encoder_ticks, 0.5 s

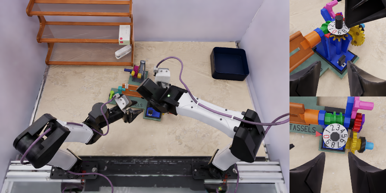R joints 55 90 75 -47 36 48, 269 -55 167, 68 -3 -73, -4 -100 0, 39. L joints -38 84 16 63 20 3, 258 33 126, 52 -85 -9, -85 -53 -1, 46. Camera -154 12 966, 48 -1 -88, 0 -100 1
2672,3075,2899,1513,2453,2599,39,1621,3002,2228,2762,2281,2081,46

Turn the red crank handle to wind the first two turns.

2675,3069,2907,1511,2467,2602,39,1621,3002,2228,2762,2281,2081,45
